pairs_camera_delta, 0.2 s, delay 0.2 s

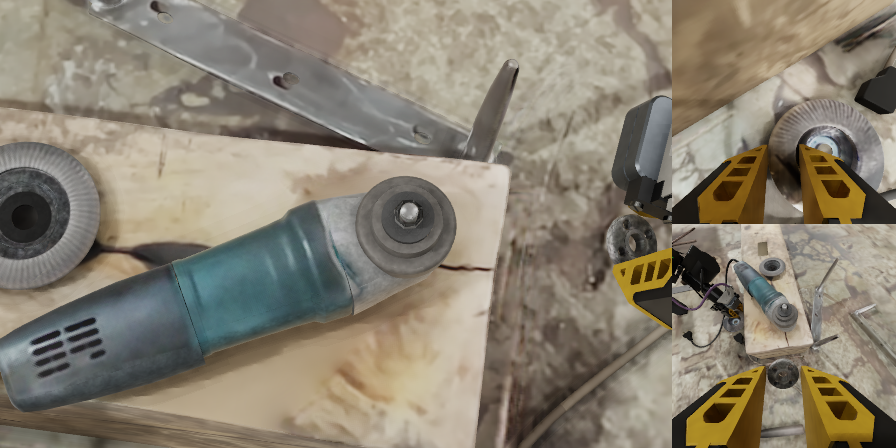R 158 8 830, -69 2 72, 28 -91 30, 29. L -147 217 1055, 36 -16 92, 77 61 -20, 26. Camera 1091, -1 -29 -96

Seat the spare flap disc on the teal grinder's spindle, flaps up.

R: rotation rx=+0.0 ry=-0.1 rz=-0.1 grip=-29 | L: position x=+1 y=-1 z=-58 rotation rx=+0.2 ry=+0.0 rz=+0.0 grip=-26
